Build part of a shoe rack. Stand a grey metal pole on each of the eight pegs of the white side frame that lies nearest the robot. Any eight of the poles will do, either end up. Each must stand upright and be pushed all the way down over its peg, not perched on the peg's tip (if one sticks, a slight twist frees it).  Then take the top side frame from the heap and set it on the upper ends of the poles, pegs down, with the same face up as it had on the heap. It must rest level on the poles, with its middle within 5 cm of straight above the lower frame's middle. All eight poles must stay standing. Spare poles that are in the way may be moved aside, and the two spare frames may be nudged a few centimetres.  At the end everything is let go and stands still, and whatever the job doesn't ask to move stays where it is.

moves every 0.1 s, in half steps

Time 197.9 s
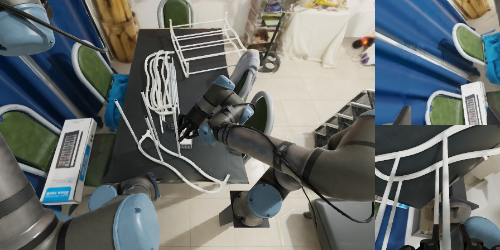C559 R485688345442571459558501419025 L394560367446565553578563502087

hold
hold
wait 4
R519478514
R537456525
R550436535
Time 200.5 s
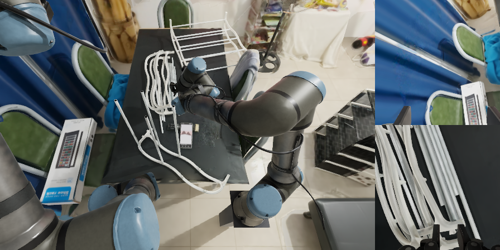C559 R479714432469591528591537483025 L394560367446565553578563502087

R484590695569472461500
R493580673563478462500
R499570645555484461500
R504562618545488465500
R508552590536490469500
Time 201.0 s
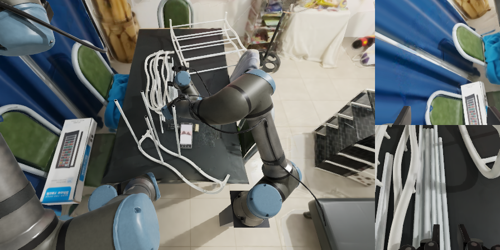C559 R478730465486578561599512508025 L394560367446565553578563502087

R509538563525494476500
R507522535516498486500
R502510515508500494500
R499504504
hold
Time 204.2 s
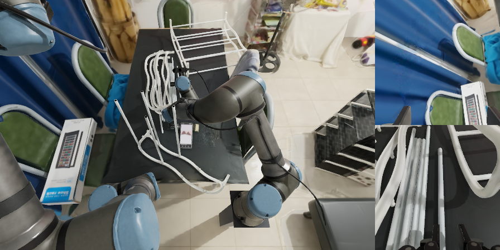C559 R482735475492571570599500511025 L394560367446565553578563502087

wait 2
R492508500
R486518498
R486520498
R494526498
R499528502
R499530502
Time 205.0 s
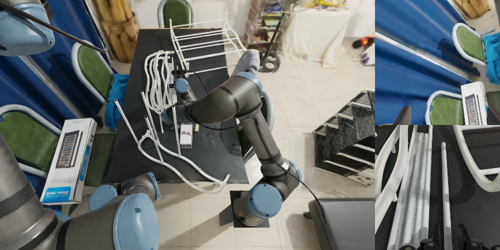C559 R480738474492570570599500511025 L394560367446565553578563502087

R500524500
R500514500
R502510501
R502508501498500499476
R502506501498500499476
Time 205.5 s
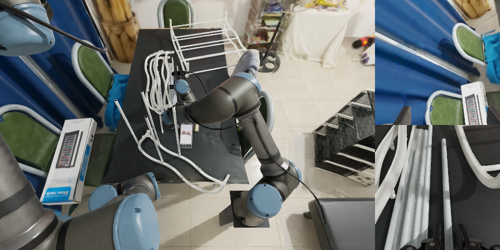C559 R480741475492571570599500511016 L394560367446565553578563502087

R500506500498500499478
R501506498500500500492
R501506498500500500492
R501506498500498500492
R500506500
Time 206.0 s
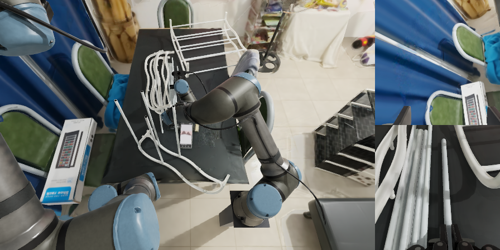C559 R480741475492570571599500511009 L394560367446565553578563502087

R500506500
R502506499
R502506499
R506482493496500499492
R510460486
R512424472486502498492
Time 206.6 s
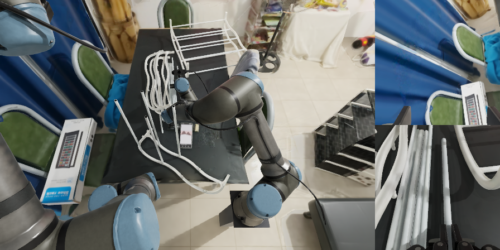C559 R481737473492572568599500512009 L394560367446565553578563502087

R510404465480502498492
R497390458471500498492
R489390457473500499492
R469394456476500497492
R452400455476500497492
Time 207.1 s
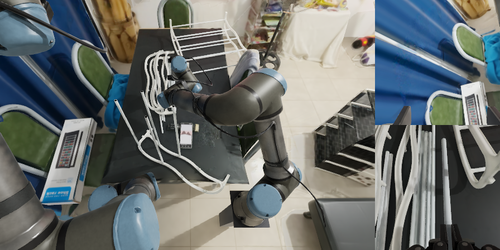C559 R479715463494585552599499512009 L394560367446565553578563502087

R438404455478500498492
R435406457477500500492
R447402454478500498492
R459396455474500497492
R479430471484500500492
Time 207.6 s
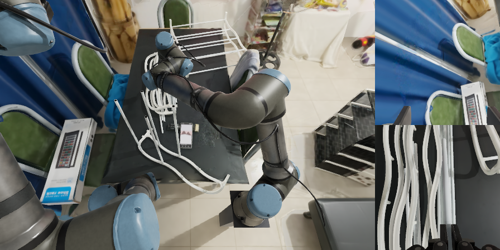C559 R467693453496594535599499512009 L394560367446565553578563502087

R489466488494500500492
hold
R499496502
R499496502
R499496502
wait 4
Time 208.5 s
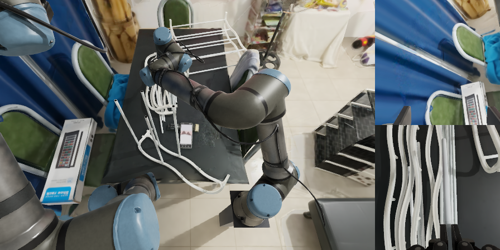C559 R466691452496594534599500512009 L394560367446565553578563502087

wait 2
R508492492499504502492
R528474466494512507492
R559452431488522513492
R589432392482534520492
R614424362479544523492
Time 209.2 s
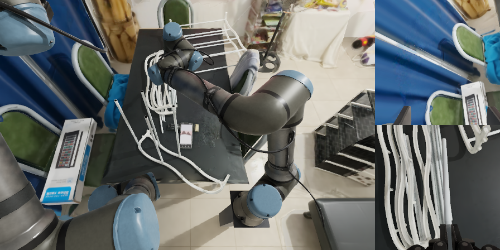C559 R478682439492596528600509496009 L394560367446565553578563502087

R630424333475550524492
R640436315470554525492
R638450304468554524492
R632470306469554522492
R618488317472550519492
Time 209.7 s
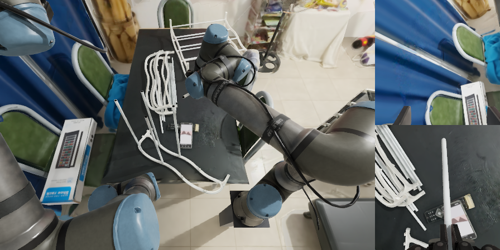C559 R508669397482598511586521453009 L394560367446565553578563502087

R598502343475544516492
R575508376480534511492
R545508423486520506492
R520506464493510502492
R505504491
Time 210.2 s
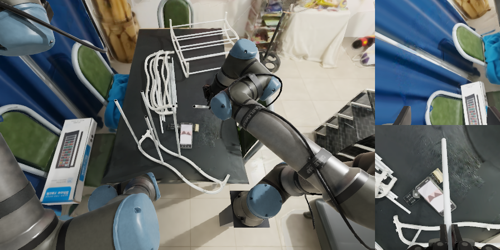C559 R521670376477597504573520434009 L394560367446565553578563502087

R501504498
R500504500
R500504500
hold
hold
R489506488497500503492
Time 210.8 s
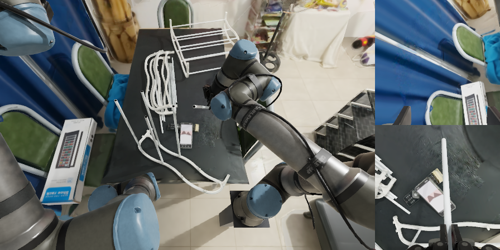C559 R521670376477597504573520434009 L394560367446565553578563502087

R456518458490504514492
R416530414480510526492
R386540368467514534492
R381540331458514538492
R392536307448512537492
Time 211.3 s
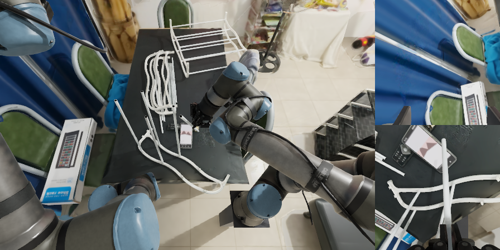C559 R500678350456588486562519424009 L394560367446565553578563502087

R417528302445508532492
R446520316446504522492
R472512349454500514492
R488504401469498508492
R496500455486498504492
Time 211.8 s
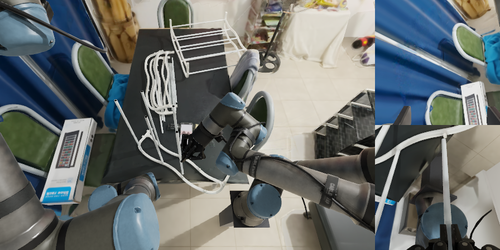C559 R490682316443571459559500419009 L394560367446565553578563502087

R499500489
hold
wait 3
R501506502
R505512505
R506514508
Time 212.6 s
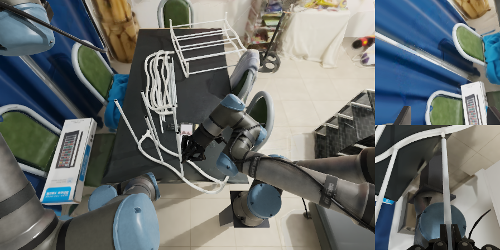C559 R491683316443571458559500419009 L394560367446565553578563502087

R503510505
R499508502
R497510497
R495512495
R495512495
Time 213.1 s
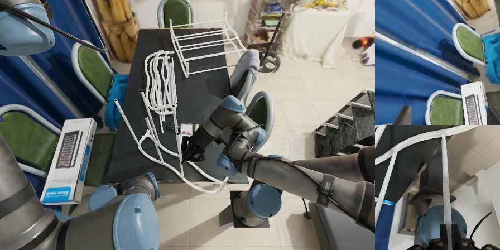C559 R491685316443571458559500419009 L394560367446565553578563502087

R497510497
R498508499
R500508500
R501508502
R503510503
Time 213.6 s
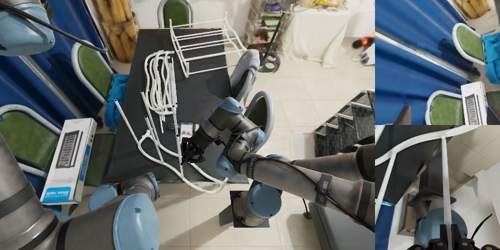C559 R490687316443571458559500419009 L394560367446565553578563502087

R503510503
R502506501
R500506500
R500506500
R500508500
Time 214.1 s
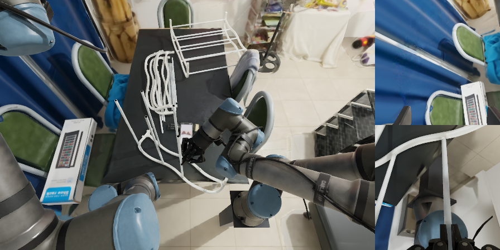C559 R491689316443571458559500419009 L394560367446565553578563502087

R500506500
R500506500
R500506500
R500506500
R500506500
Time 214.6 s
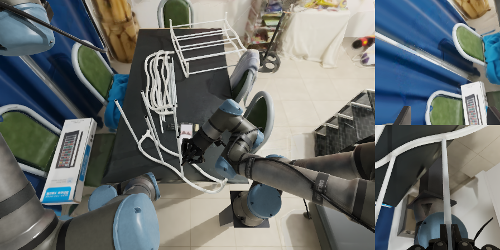C559 R490690316443571458559500419009 L394560367446565553578563502087

R500504500
R500506500
R502508501
R502510501
R500500500
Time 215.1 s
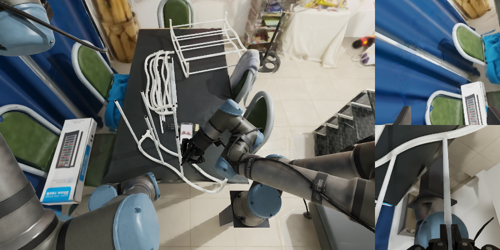C559 R490690316442570458559501419009 L394560367446565553578563502087

R500500500500500500492
hold
hold
hold
hold
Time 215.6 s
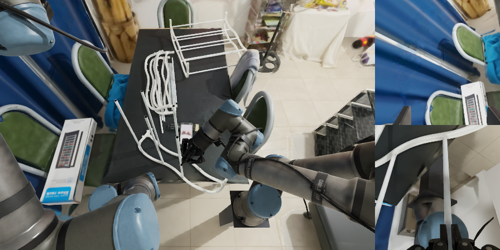C559 R490690316442570458559501419009 L394560367446565553578563502087

R500500500500500500516
R500500500500500500516
R500500500500500500516
R500500500500500500505
hold
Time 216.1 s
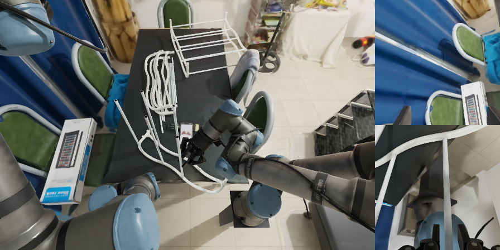C559 R490690316442570458559501419025 L394560367446565553578563502087

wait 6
R526468520
R552434537
R570404553
R571406551
R570406553
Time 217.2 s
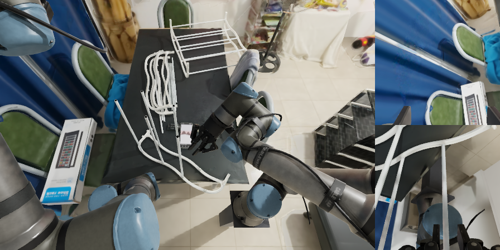C559 R503675325443570458559500419025 L394560367446565553578563502087

R571406551
R545440533
R519474514
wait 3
R496500507502498501500
R489506532511496499500
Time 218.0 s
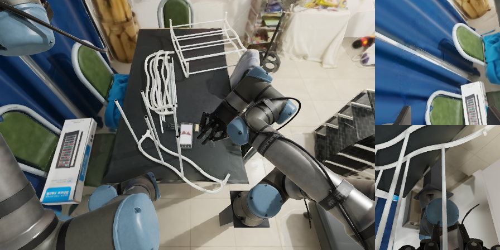C559 R510665331442570458559501419025 L394560367446565553578563502087

R476516570523490498500
R465528611538484498500
R452538647549478497500
R443548679558476494500
R435560708563472491500
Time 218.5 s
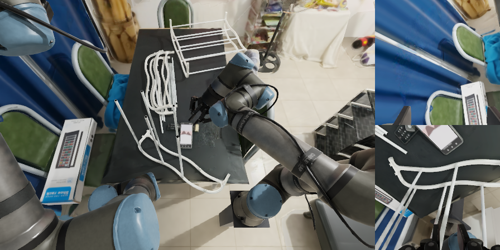C559 R500673361450583477571525434025 L394560367446565553578563502087

R430572734568470488500
R426584754571468483500
R425596766574468479500
R426606768574468475500
R434612762573468471500
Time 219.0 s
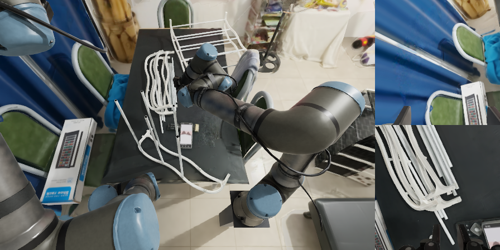C559 R483694420464592517588539474025 L394560367446565553578563502087

R444616748569472468500
R454620728566474465500
R465620704560480465500
R477616676553484465500
R488606646545488467500
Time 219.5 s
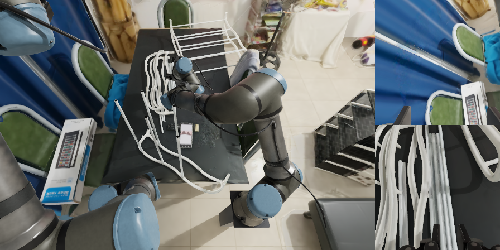C559 R475720468482581556598518505025 L394560367446565553578563502087

R497594615538490469500
R503578586530494473500
R506560560522496481500
R503538534513498489500
R500516515505498495500
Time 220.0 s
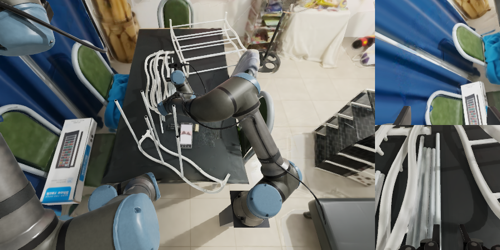C559 R475735484491571570599501512025 L394560367446565553578563502087

R501506504
hold
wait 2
R499512502
R501524502
R501526502
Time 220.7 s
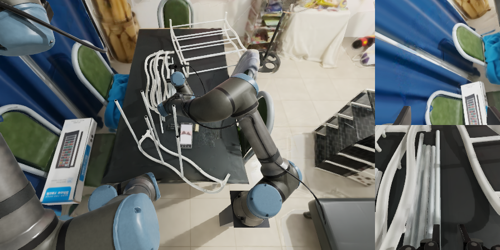C559 R475737484492571570599500512025 L394560367446565553578563502087

R502520501
R500510500
R500506500
R504506495
R507504491
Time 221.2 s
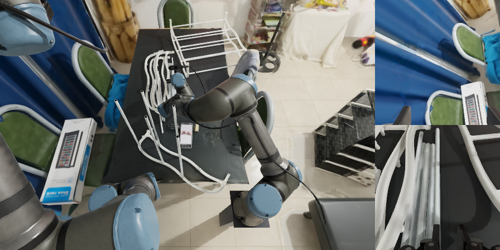C559 R475738484491570570599500512025 L394560367446565553578563502087

R509504484
R510504480
R511504476
R513504477
R513504477
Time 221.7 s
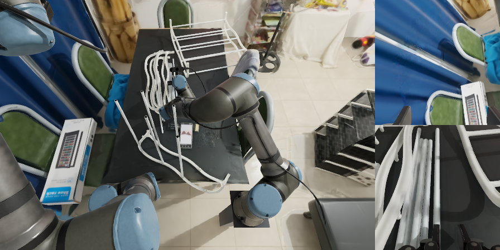C559 R477739480491570570599500512025 L394560367446565553578563502087

R513504477
R511504476
R511504474
R511504476
R513504477
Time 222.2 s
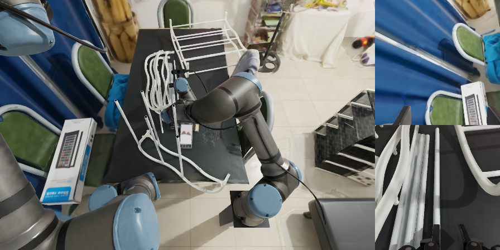C559 R480739475491570570599500512025 L394560367446565553578563502087

R509504484
R509504484
R507504483
R509504484
R508504486
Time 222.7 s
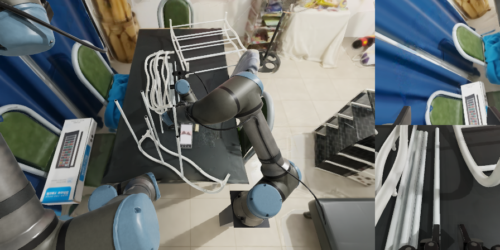C559 R481739472491570570599500512025 L394560367446565553578563502087

R508504486
R506504485
R505504489
R504496493
R504490495
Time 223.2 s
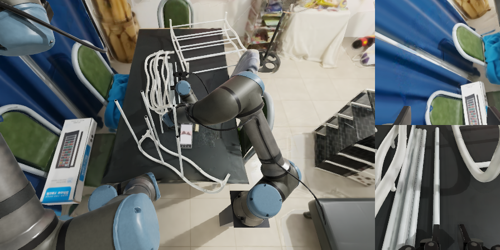C559 R482738470492571570599500512025 L394560367446565553578563502087

R498480506
R491470516
R491476516
R498486508
R502496501
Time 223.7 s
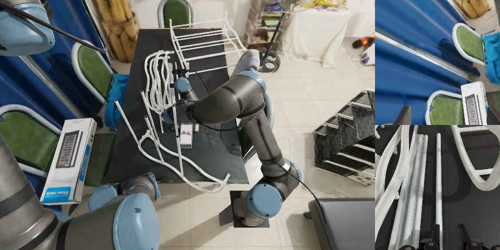C559 R481735472492571570599500512025 L394560367446565553578563502087

R502496501
R500496500
R500496500
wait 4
R497502512
R492504523
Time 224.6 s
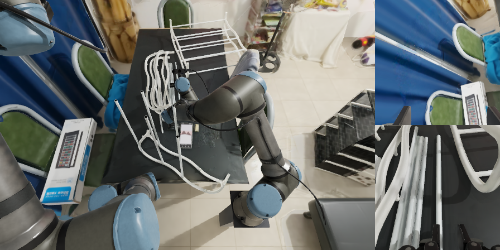C559 R481734473491571570599500512025 L394560367446565553578563502087

R489508532
R489514530
R492512523
R492512523
R491512524
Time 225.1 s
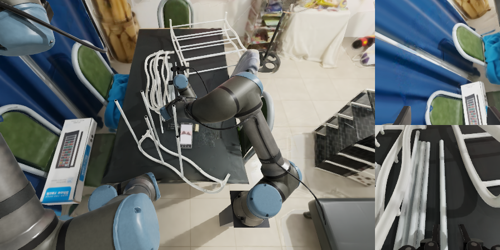C559 R479735479491571570599500512025 L394560367446565553578563502087

R491514531
R490514528
R493512523
R497520512
R501530502
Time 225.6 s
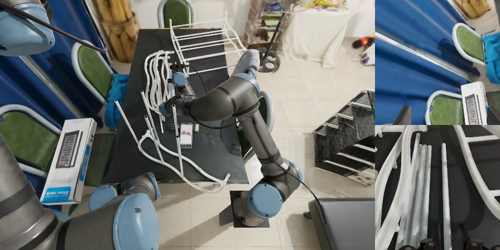C559 R477738484491571570599500512025 L394560367446565553578563502087

R501532498
R500526500
R500516500
R500510500
R500506500500500500476
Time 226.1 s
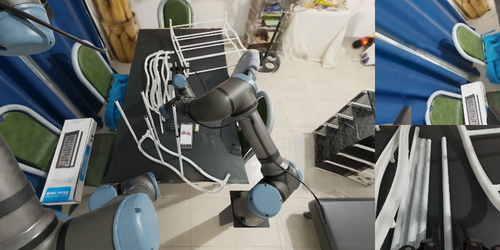C559 R477741484491571570599500512024 L394560367446565553578563502087

R500506500500500500476
R501506498500500500478
R501504498498500499492
R501504498498500499492
R501504498498500499492
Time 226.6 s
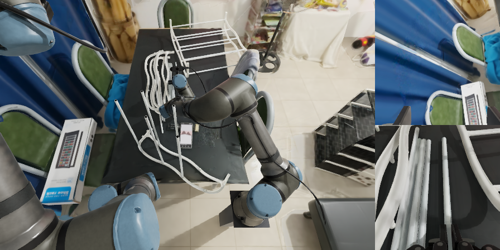C559 R477741484491571570599500512009 L394560367446565553578563502087

R501504498
R501504498
R501504498
R501504498
R507482491
R515458485496500499492
R516420471488500497492
R514398465482500497492
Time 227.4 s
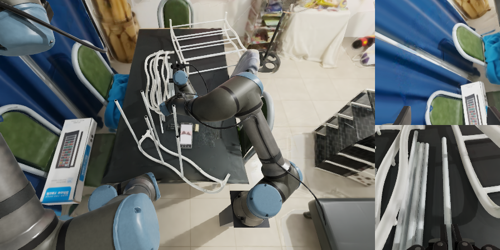C559 R479732481492574567599500512009 L394560367446565553578563502087

R509384455480500498492
R507382454480500498492
R505382454480500498492
R503382453478500498492
R503382453478500498492
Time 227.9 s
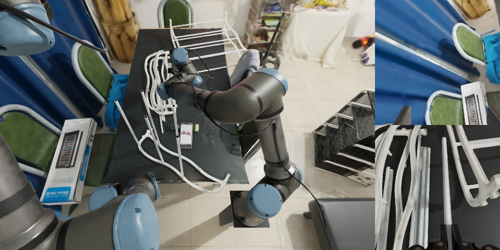C559 R481707470494585553599500512009 L394560367446565553578563502087

R505380454478500498492
R505380454480500498492
R505380452480502498492
R505380452480502498492
R503380453478500498492
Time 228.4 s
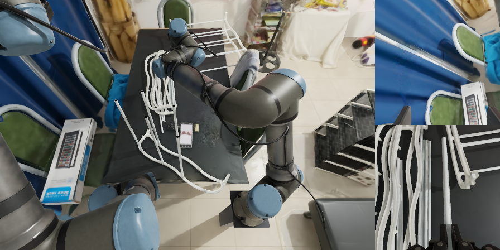C559 R482683460496592539599500511009 L394560367446565553578563502087

R502422471485500500492
R501464488
hold
hold
hold
R501496490
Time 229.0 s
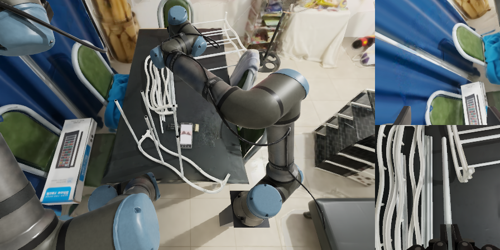C559 R482674457496594533599500511009 L394560367446565553578563502087

R505496466494506507492
R512496429487512515492
R519494389477522523492
R527494354472528527492
R534494322462534531492
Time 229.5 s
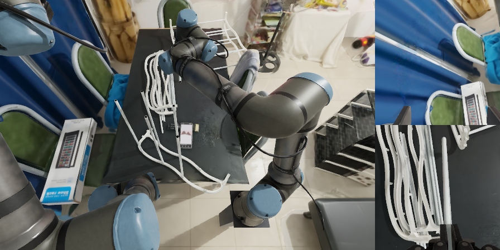C559 R485673439488597523599513499009 L394560367446565553578563502087

R541498295457538534492
R547500274451542534492
R553504261446544530492
R557510254442544527492
R558516257439544524492
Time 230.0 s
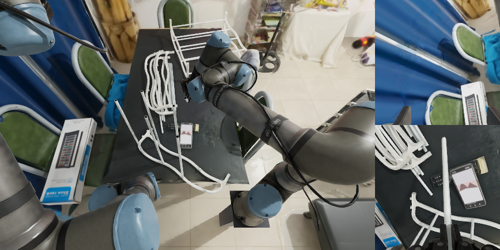C559 R496674388466594492587528459009 L394560367446565553578563502087

R559522263438544520492
R555524283439540518492
R553526305444536513492
R545526334449530511492
R538524365457524506492
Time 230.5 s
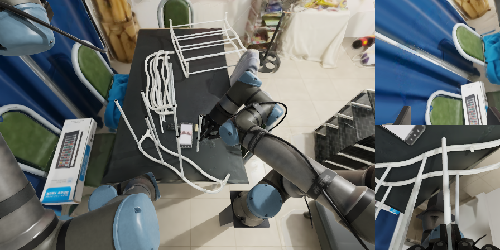C559 R509680337447576464564509424009 L394560367446565553578563502087

R526520401467518505492
R517512440481510503492
R507504475491504502492
R502500494
hold
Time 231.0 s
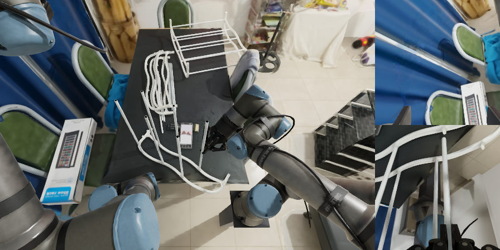C559 R512682326443571458559500419009 L394560367446565553578563502087

hold
hold
R506506502
R511508505
R511508505
R506506502
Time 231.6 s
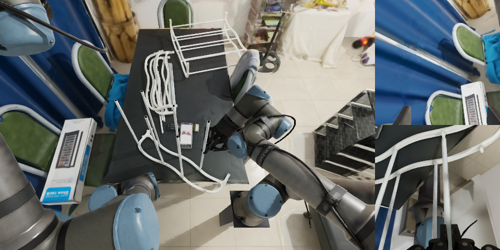C559 R514683327443571458559500419009 L394560367446565553578563502087

R502504501
R499508498
R495512496
R493512494
R497510497
